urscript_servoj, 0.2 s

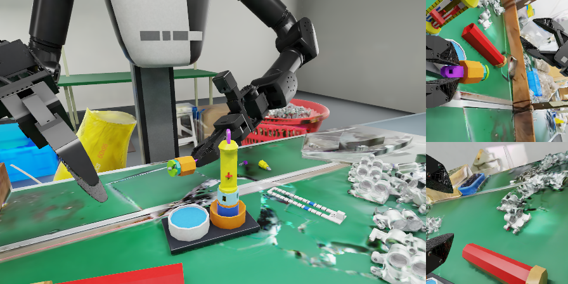R joints 4 -21 -6 -110 -134 9 -53, 511 -234 197, 70 41 -59, -67 8 -74, 63. L joints -20 51 -70 -106 16 -3 -6, 324 -28 116, 34 -86 -38, -93 -26 -26, 18. Camera 835 -222 366, -85 39 -34, 42 91 -2
servoj([0.0726, -0.3672, -0.1043, -1.9161, -2.3399, 0.1612, -0.9214]) # right
rq_move(80) # right
servoj([-0.3552, 0.8941, -1.2292, -1.8574, 0.2732, -0.0572, -0.0979]) # left
rq_move(206) # left

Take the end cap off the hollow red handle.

servoj([0.0253, -0.3568, -0.0846, -1.8677, -2.3553, 0.1184, -0.9752]) # right
rq_move(78) # right
rq_move(251) # left
